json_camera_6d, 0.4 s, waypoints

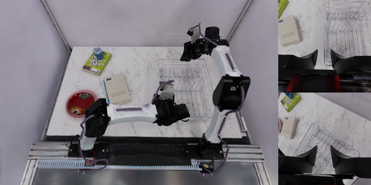R 266 -207 962, -53 -12 84, 81 -37 45, 47. L 117 55 861, 2 -47 88, 100 2 -1, 49. Camera 928, -2 -51 -86
{"right": {"position": [0.266, -0.207, 0.962], "rotation": [-0.257, -0.920, -0.297, 0.810, -0.372, 0.453], "gripper": 0.047}, "left": {"position": [0.117, 0.055, 0.861], "rotation": [0.011, -0.880, -0.475, 1.000, 0.019, -0.012], "gripper": 0.049}}

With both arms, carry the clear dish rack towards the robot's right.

{"right": {"position": [0.386, -0.232, 0.993], "rotation": [-0.448, -0.816, -0.364, 0.729, -0.570, 0.380], "gripper": 0.048}, "left": {"position": [0.115, 0.051, 0.859], "rotation": [0.007, -0.865, -0.501, 1.000, 0.006, 0.004], "gripper": 0.049}}
